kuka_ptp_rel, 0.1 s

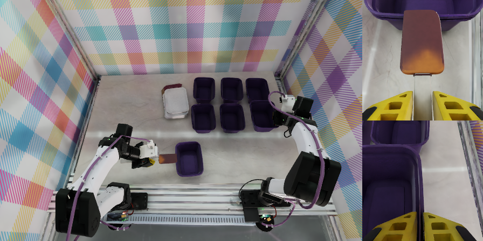R joints -22 76 48 -20 -13 -14, 346 -404 140, 68 -4 -73, -4 -100 1, 6. L joints -8 60 35 -54 37 74, 160 180 98, 5 -62 -79, -100 -8 -1, 16. Camera -159 26 947, 52 2 -85, -1 -100 -4

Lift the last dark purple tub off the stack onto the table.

R: PTP_REL {A1 0.20, A2 1.31, A3 -2.07, A4 3.42, A5 0.11, A6 0.20}
R: GRIP(0.0)
L: GRIP(0.0)
